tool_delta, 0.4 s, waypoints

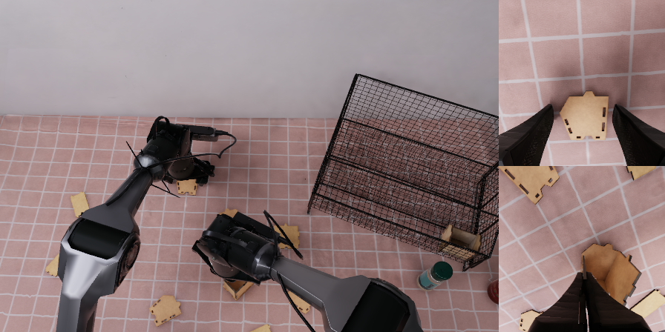R -35 887 231, 0 100 0, 89 0 -46, 2. L -142 926 458, 1 100 9, 99 0 -11, 64. Camera 939, 0 88 47, 100 -1 0

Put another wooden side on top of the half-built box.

R498504505497499501498 L501500500500501499478
